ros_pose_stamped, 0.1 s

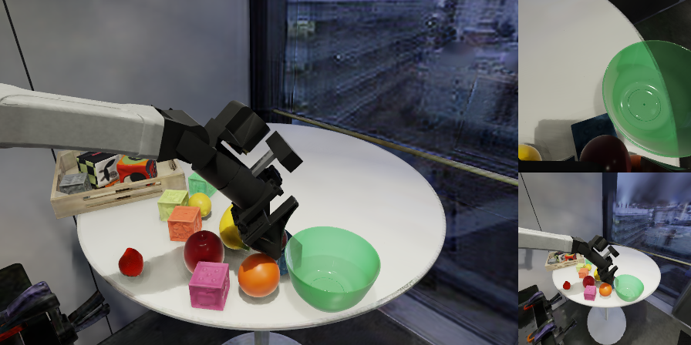R 515 -172 73, 55 -40 -74, -54 -84 5, 74. Camera 182 -478 455, 62 62 -48, 70 -71 0
pose: {position: {x: 0.5152, y: -0.1720, z: 0.0734}, orientation: {x: 0.896, y: -0.256, z: 0.341, w: 0.124}}
gripper: {position: 0.0740}

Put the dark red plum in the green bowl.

pose: {position: {x: 0.5181, y: -0.1732, z: 0.0732}, orientation: {x: 0.895, y: -0.251, z: 0.349, w: 0.122}}
